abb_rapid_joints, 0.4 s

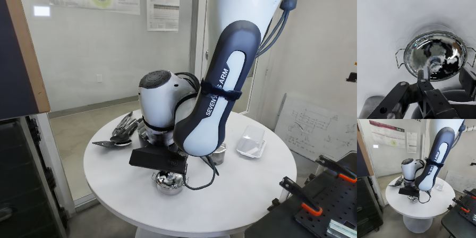R joints 56 41 -20 -123 -15 163 103, 477 286 79, 20 -21 -96, 73 68 1, 41. Camera 37 552 518, 74 -51 -45, -56 -83 3
MoveAbsJ [55.9,41.1,-20.4,-123.1,-15.2,162.8,102.7], vmax, fine, tool0;
g_MoveTo 41.5;

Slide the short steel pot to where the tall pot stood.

MoveAbsJ [56.7,27.3,-22.1,-132.1,-7.9,157.4,111.5], vmax, fine, tool0;
g_MoveTo 57.2;
